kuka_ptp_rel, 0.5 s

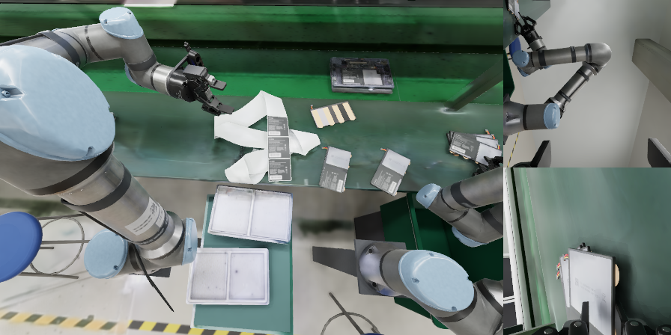R joints -127 -137 -139 65 100 84, 380 -787 24, 77 -38 -51, -46 22 -86, 25. L joints -77 -108 -100 -163 35 98, 382 109 323, -37 -92 11, 4 10 99, 87. Camera 51 15 753, 33 6 -94, 7 -100 -4

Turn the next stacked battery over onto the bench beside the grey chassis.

R: PTP_REL {A1 -0.31, A2 0.59, A3 -0.05, A4 1.49, A5 0.74, A6 -0.05}
R: GRIP(0.3)
L: GRIP(87.5)
